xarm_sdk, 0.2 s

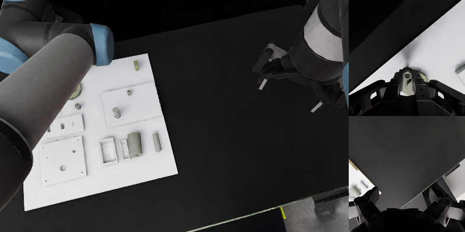R 334 -251 306, 1 1 -100, -67 -74 -2, 85. L 669 168 59, 0 0 -100, -65 -76 0, 14. Camera 149 4 760, 40 -11 -91, -26 -96 0
right.set_servo_cartesian([333.7, -251.1, 306.2, -179.1, -0.2, -42.2])
right.set_gripper_position(850)
left.set_servo_cartesian([668.8, 167.9, 59.2, -180.0, 0.1, -40.5])
left.set_gripper_position(141)

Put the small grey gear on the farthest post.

left.set_servo_cartesian([668.9, 167.9, 56.4, -180.0, 0.2, -40.5])
left.set_gripper_position(0)
